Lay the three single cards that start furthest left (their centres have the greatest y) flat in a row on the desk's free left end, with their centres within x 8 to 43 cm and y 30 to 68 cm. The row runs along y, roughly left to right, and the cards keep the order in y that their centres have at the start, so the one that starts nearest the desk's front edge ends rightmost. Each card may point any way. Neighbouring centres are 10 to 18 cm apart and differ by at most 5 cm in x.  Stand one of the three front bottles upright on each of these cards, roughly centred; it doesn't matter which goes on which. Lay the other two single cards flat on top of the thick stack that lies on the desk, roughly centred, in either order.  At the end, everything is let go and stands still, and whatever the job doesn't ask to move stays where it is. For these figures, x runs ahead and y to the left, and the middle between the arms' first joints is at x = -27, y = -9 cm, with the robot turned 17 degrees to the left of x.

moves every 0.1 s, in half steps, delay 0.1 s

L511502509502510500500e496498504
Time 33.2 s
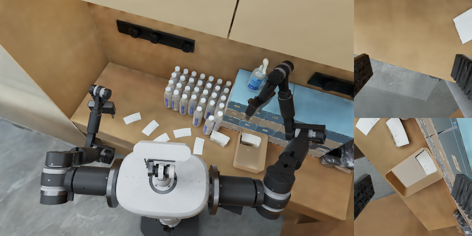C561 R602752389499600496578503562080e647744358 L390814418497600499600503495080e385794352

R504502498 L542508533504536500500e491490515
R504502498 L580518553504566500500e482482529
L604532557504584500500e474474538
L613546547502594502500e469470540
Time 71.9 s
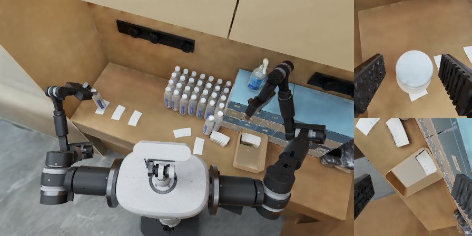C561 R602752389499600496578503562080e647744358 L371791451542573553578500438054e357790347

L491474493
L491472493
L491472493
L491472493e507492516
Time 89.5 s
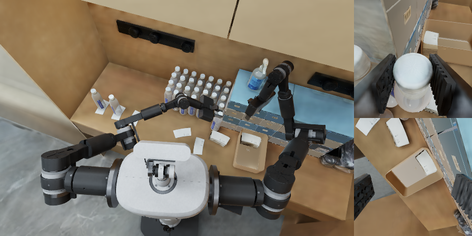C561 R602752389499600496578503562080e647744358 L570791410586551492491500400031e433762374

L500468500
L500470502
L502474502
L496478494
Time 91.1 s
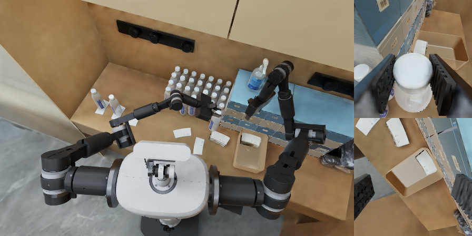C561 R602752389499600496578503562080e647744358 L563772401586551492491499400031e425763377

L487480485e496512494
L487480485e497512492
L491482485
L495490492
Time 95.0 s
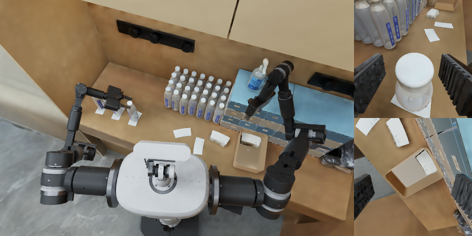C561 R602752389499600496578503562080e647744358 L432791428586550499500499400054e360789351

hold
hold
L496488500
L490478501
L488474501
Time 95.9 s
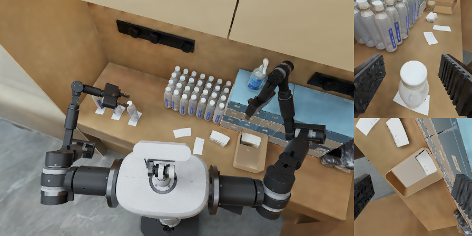C561 R602752389499600496578503562080e647744358 L430784428587550499499500400054e358786353

L486474501
L490484501
L496494500
hold
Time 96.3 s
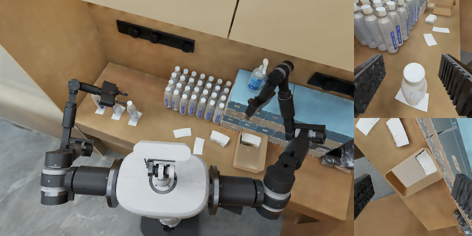C561 R602752389499600496578503562080e647744358 L428779428587550500499500400054e357785354

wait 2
R494502500500498500500e498500502
R480508505500490502500e494500504
R461518513500478504500e488500507
R443530518500466504500e483498511
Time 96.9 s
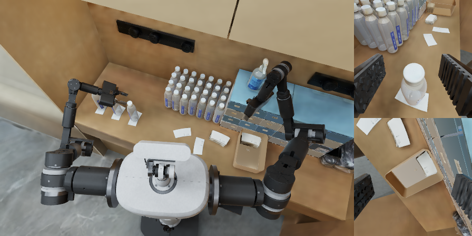C561 R599754390499600496575504567080e646744359 L428779428587550500500500400054e357785354

R427538517500458504500e479498513
R411548516500450504500e475496518
R399556513500444506500e471494518
R392566505500438506500e469494520
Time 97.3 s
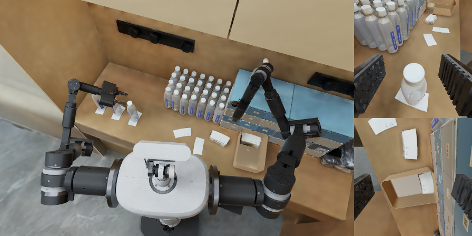C561 R582763394496600496548506588080e642743362 L428779428587550500500500400054e357785354

R390574497502434506500e467492520
R389582489502430504500e465488522
R392590481502428504500e463484522
R404594472502428502500e465482522
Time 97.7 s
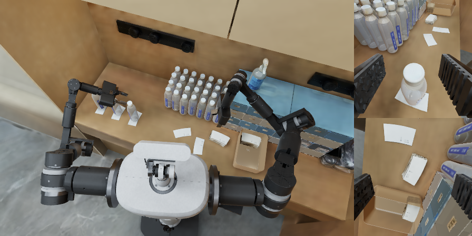C561 R559779393493600495498505600080e635741366 L428779428587550500500500400054e357785354

R416602466504428502500e465480522
R427602463504428502500e465478522
R445600464504432500500e467476522
R461602462506434498500e467472522
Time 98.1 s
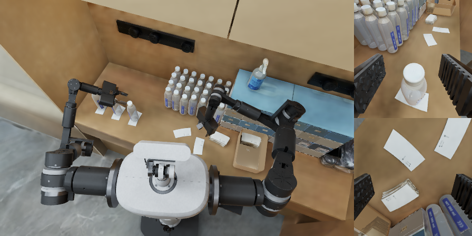C561 R541801386493600495446501584080e629737370 L428779428587550500500500400054e357785354

R478596465506438496500e469472520
R490588471506442496500e471472518
R500580476506446496500e475474516
R511570481506454496500e477476514
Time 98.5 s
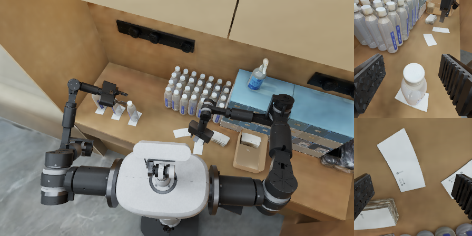C561 R536821380496600497414498551080e623732374 L428779428587550500500500400054e357785354

R515558487504462496500e481478511
R517546489504468496500e485482509
R512532495504476498500e486486507
R508518497502486498500e492492505
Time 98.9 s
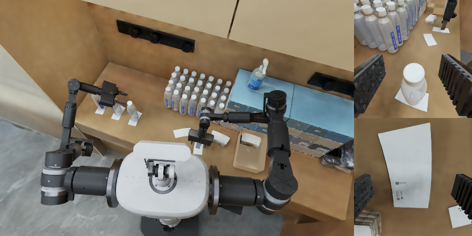C561 R538832377498600499403499525080e619728376 L428779428587550500500500400054e357785354

R504508500e496496502
hold
hold
hold
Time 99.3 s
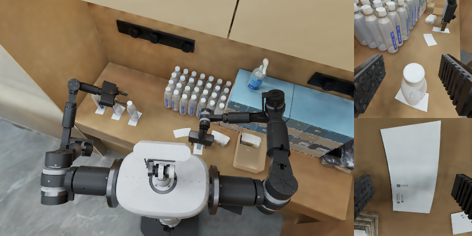C561 R539834377499600500402499521080e618727377 L428779428587550500500500400054e357785354

hold
R500504502
R500508502
R500508502
R500508502
R500508502
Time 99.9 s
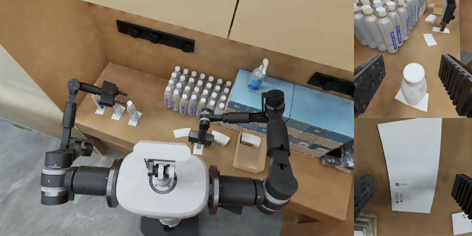C561 R539835378499600500402499521080e618727377 L428779428587550500500500400054e357785354

R500506502
R500506502
R500506500
R500506500
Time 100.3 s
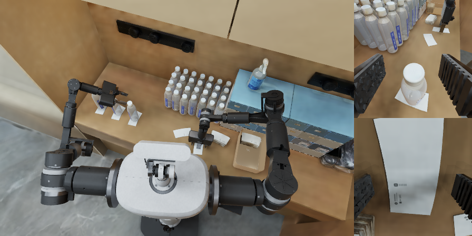C561 R539836378499600500402499521080e618728376 L428779428587550500500500400054e357785354

R500504500
R500504500
R500506500
R500506500
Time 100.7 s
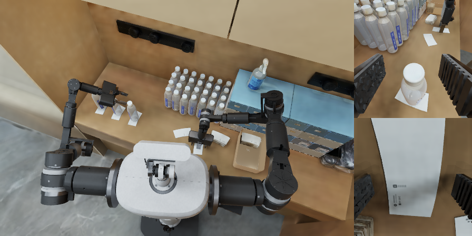C561 R539837378499600500402499522080e617729376 L428779428587550500500500400054e357785354

R500506498
R500506500
R500504500
R500504500
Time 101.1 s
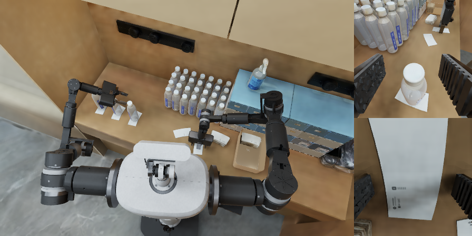C561 R539838378499600500402499521080e617729376 L428779428587550500500500400054e357785354

R500506498
R500504498
hold
hold
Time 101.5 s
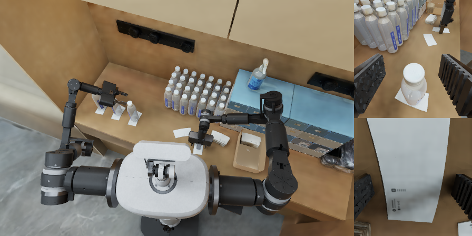C561 R539839378499600500402499521080e617730376 L428779428587550500500500400054e357785354

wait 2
R500502500
R500506500
R500504500500500500472
R500500500500500500472
R504500500500500500486
R502498500500500500493
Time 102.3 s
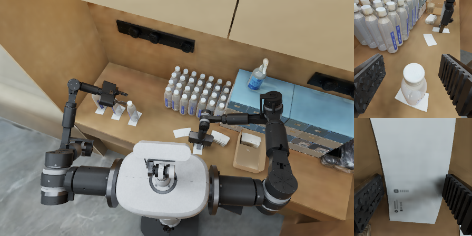C561 R539839378500600500402500522060e617730376 L428779428587550500500500400054e357785355

R500500500500500500493
R500500500500500500493
R500488500
R500476500
R500472502
R498472502
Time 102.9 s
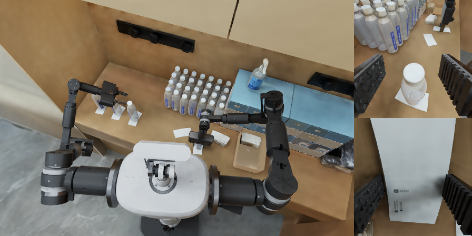C561 R539837378499600500402499521060e618728376 L428779428587550500500500400054e357785355

R498470502
R500482504
R500496504
hold
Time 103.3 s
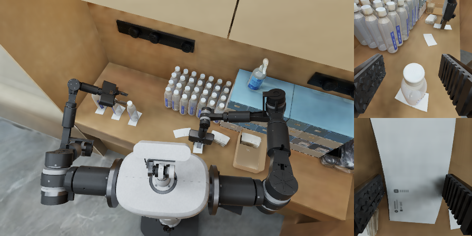C561 R539832378499600500402499521060e618726377 L428779428587550500500500400054e357785355

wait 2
R500498498e502504500
R496498496498508502490e506512496
R489498493498518504490e511526491
R487496491498526506490e517542485
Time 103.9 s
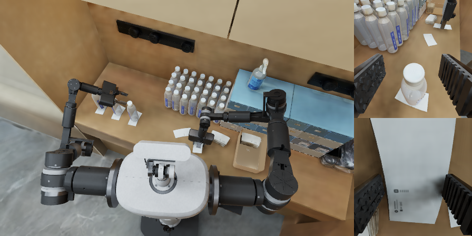C561 R538832378498600500403498525060e619727376 L428779428587550500500500400054e357785355

R485492489499532508490e523552480
R487490493499540508490e526560474
R492490497499546508490e528566468
R500490504501552508490e534572462
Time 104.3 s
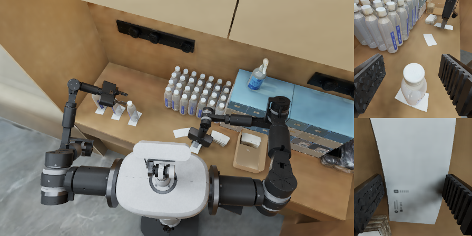C561 R535830377493600501414494550060e624738372 L428779428587550500500500400054e357785355

R511488511501558508490e535572456
R525488516500564506490e537570449
R540492523500568506490e537568447
R550494527502570506490e538564443
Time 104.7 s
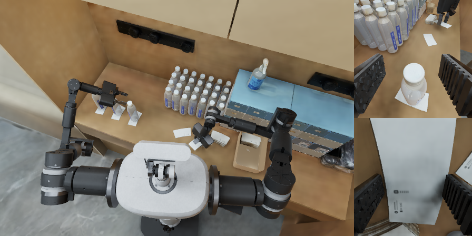C561 R539827381490599506446490583060e631752363 L428779428587550500500500400054e357785355

R564496528504570502490e536560441
R576496527504570500490e534552442
R582498525504568500490e534546442
R584500520504562498490e530540446
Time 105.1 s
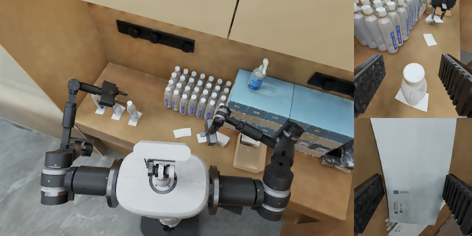C561 R553825387494599514496486599060e638763351 L428779428587550500500500400054e357785355

R583500514506558498490e527532450
R577500511506552498490e525526454
R567500506504540496490e520520465
R550500503504530496490e514514473
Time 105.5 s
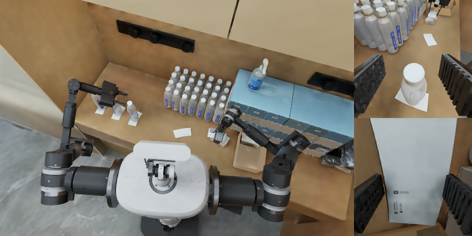C561 R569825391503598518535482592060e643770342 L428779428587550500500500400054e357785355

R528500500502516498490e509508483
R512500499500506500490e505504492
R504500500
hold
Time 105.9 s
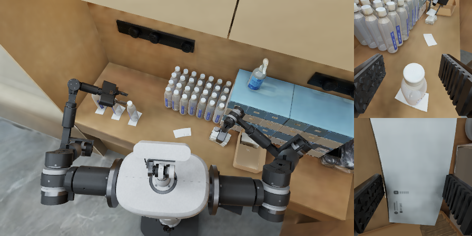C561 R575824391506598519545480587060e645771339 L428779428587550500500500400054e357785355

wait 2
R502512502
R500522500
R500524498
R500522498e508490503
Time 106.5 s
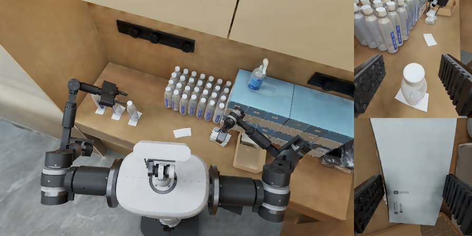C561 R575827392506598519546480587060e645772338 L428779428587550500500500400054e357785355

R502520498e510484505
R504510500
R502508500
R500508500
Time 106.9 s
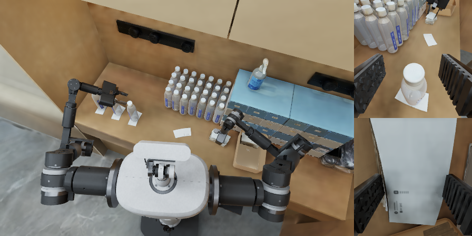C561 R575830391506598519545480587060e646771338 L428779428587550500500500400054e357785355

R500506498500500500521e504490506
R500502500500500500521e505488508
R502500502500500498510
R500500500
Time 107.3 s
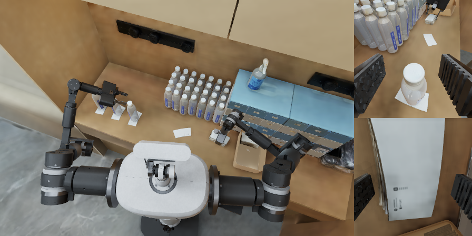C561 R575831391506598519545480587080e647770339 L428779428587550500500500400054e357785355

hold
hold
R500488500
R500476500
R500470502
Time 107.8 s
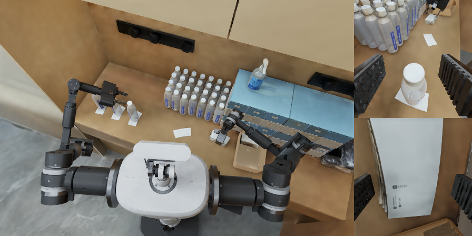C561 R575830391507598518545481587080e647769340 L428779428587550500500500400054e357785355

R500470502e511472517
R500470502e511466519
R502482504
R502494504
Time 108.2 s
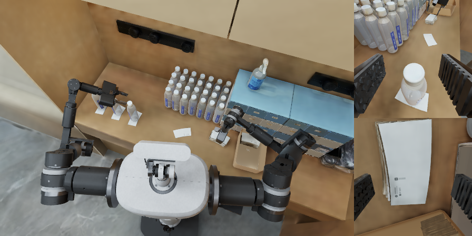C561 R575824391506598519545481587080e648765343 L428779428587550500500500400054e357785355

hold
hold
R486504499498496502500e494498506
R446512496490486507500e474496528
R399522493485474509500e447488554
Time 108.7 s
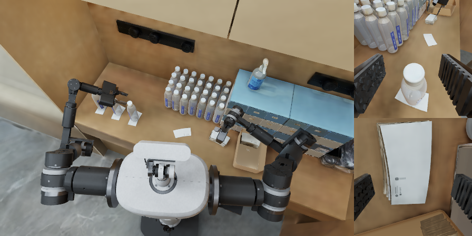C561 R573825391505598517543483588080e646763345 L428779428587550500500500400054e357785355

R361524489481462511500e421476577
R343524486479456511500e402458593
R343520490480454507500e384440598
R356516500484456503500e370420599
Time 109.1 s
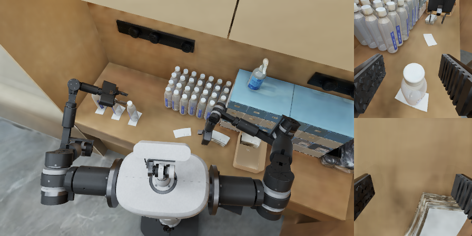C561 R544831387493600501518501598080e630757360 L428779428587550500500500400054e357785355

R375510516492460499500e366406589
R404504536502466494500e370400571
R426496555507474491500e377400552
R446490566511480491500e394408535
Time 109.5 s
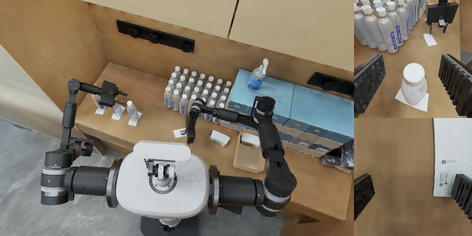C561 R520834391495600493491507599080e605739376 L428779428587550500500500400054e357785355

R460484563514486493500e417428522
R477486544510492495500e449454509
R491492517504496498500e478482503
R498498504
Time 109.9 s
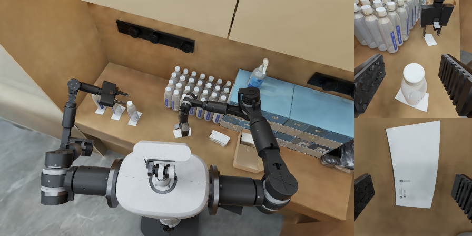C561 R513832401499600499483500598080e590726381 L428779428587550500500500400054e357785355

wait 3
R502506500
R502512500
R500512500
R500512500
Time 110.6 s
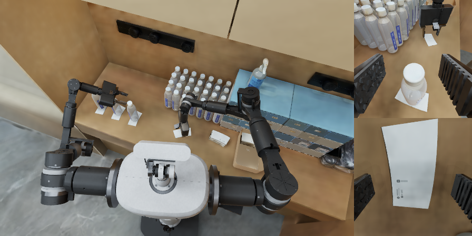C561 R513833402499600500482500598080e590726381 L428779428587550500500500400054e357785355

R500512500
R502510498
R502510498
R500508500
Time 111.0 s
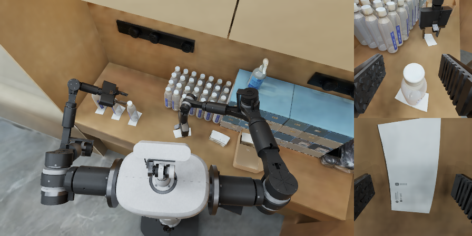C561 R513835402499600500482500598080e589728380 L428779428587550500500500400054e357785355

R500508500
R500506500
R500506500
R502506500e504516496
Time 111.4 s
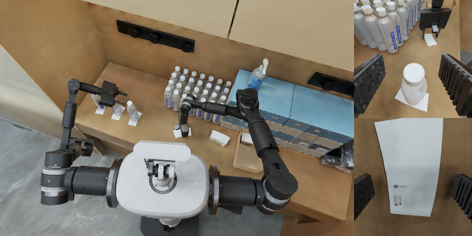C561 R513836402499600500482500598080e589729380 L428779428587550500500500400054e357785355

R502506500e504518496
R498504498
R500504498
R500506500
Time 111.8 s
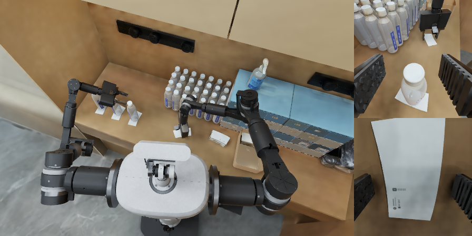C561 R513837402499600500482500598080e589731380 L428779428587550500500500400054e357785355

R500506500
R500504500
R500504500
R500506500
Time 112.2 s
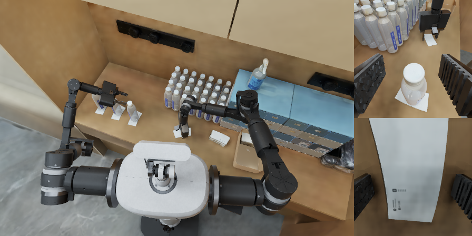C561 R513838402499600500482500598080e589732380 L428779428587550500500500400054e357785355

R500506500
hold
hold
hold
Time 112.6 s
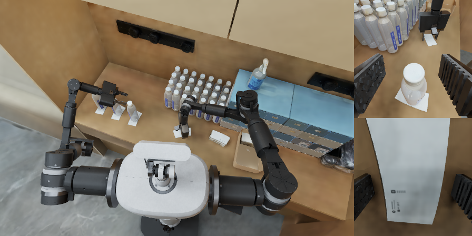C561 R513839402499600500482500598080e589732379 L428779428587550500500500400054e357785355

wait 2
R502504500
R500504500500500500472
R500500500500500500472
R502500500500500498487
R502496500500500498492
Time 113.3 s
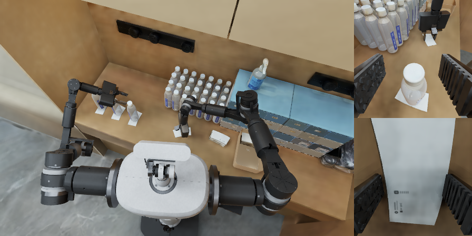C561 R513839402499600500482500598060e589732379 L428779428587550500500500400054e357785355

R500498500500500500492
R500500500500500500493
R500488500
R498476500
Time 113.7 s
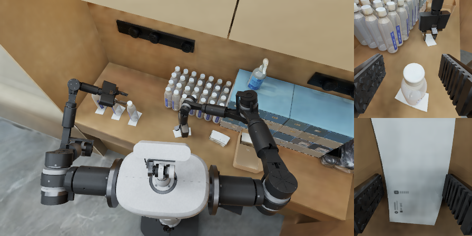C561 R513839402499600500482500598060e589732379 L428779428587550500500500400054e357785355

R500470502
R500470502
R500470502
R500482502
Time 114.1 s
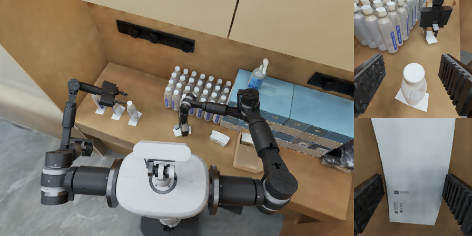C561 R513833402500600500481500598060e590729380 L428779428587550500500500400054e357785355

R500494502
hold
hold
R506500502502502500490e508496501
R525498508506506500490e518486503
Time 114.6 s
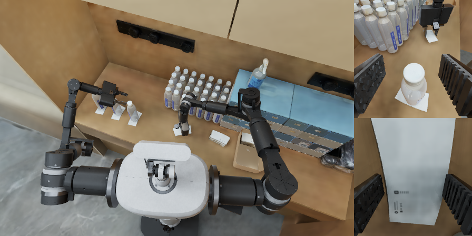C561 R513832402500600500482500598060e591727380 L428779428587550500500500400054e357785355

R549496515510512497490e534474504
R571494517512520495490e548462503
R589490516514524497490e560450502
R607488513516526497490e570440499
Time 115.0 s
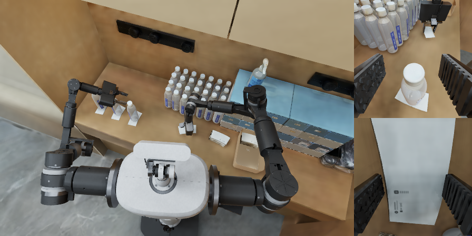C561 R523831404501600507494493600060e598721381 L428779428587550500500500400054e357785355

R619486504516530497490e576434493
R624484492514530497490e577432487
R625482480510530499490e579430483
R620482470508532501490e577432477
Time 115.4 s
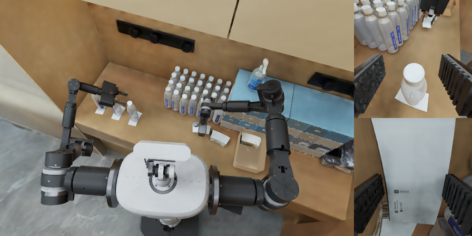C561 R547828403505599517517483597060e613708379 L428779428587550500500500400054e357785355

R612482464506532504490e570438473
R598484459502528504490e562444472
R582486460502524502490e548456475
R558490468502518502490e537468479
